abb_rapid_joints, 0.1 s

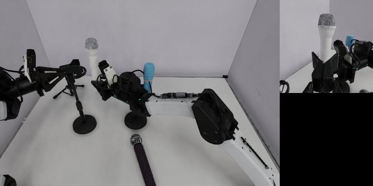R joints 54 145 117 28 -1 0, 424 187 226, 57 82 0, -82 57 1, 32. L joints 8 83 39 59 67 -14, 359 294 310, 51 -86 9, -86 -51 0, 29. Camera -182 8 680, 76 0 -65, 0 -100 1
T_ROB_R: MoveAbsJ [53.9,145.2,117.0,28.3,-1.5,0.4], vmax, fine, tool0;
T_ROB_R: g_MoveTo 31.5;
T_ROB_L: MoveAbsJ [8.5,82.9,39.0,58.9,67.0,-13.8], vmax, fine, tool0;
T_ROB_L: g_MoveTo 29.3;

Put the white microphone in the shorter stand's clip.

T_ROB_R: MoveAbsJ [54.2,145.9,117.5,28.5,-1.0,0.5], vmax, fine, tool0;
T_ROB_R: g_MoveTo 0.0;
T_ROB_L: MoveAbsJ [8.5,82.8,39.5,54.4,67.5,-15.0], vmax, fine, tool0;
T_ROB_L: g_MoveTo 0.0;
